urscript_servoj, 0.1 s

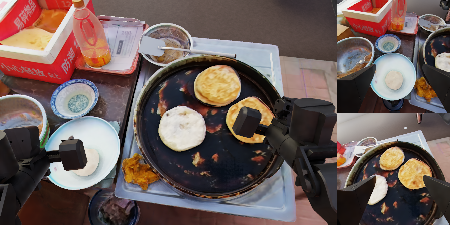R joints -2 70 70 -40 3 20, 360 -269 260, 77 -7 -64, -29 -93 -24, 86. L joints -1 71 74 -43 0 0, 357 246 271, 76 -1 -65, -1 -100 0, 86. Camera 152 -3 753, 46 -6 -89, -13 -99 0
servoj([-0.0326, 1.2244, 1.2293, -0.6956, 0.0516, 0.3556]) # right
rq_move(1) # right
servoj([-0.0090, 1.2331, 1.2845, -0.7550, 0.0001, -0.0009]) # left
rq_move(1) # left

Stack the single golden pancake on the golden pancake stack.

servoj([-0.0422, 1.2396, 1.2026, -0.6659, 0.0711, 0.5604]) # right
rq_move(0) # right
rq_move(0) # left
